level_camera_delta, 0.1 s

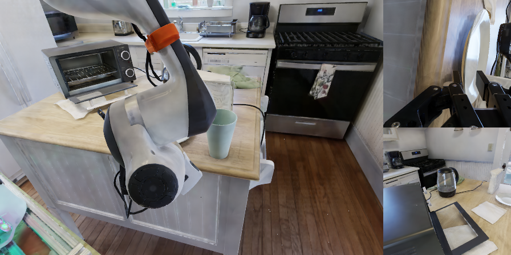R -80 381 492, -5 47 88, -3 -88 47, 27. Camera 408, -2 55 84, 100 3 0

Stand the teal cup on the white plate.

R500482470496497500499
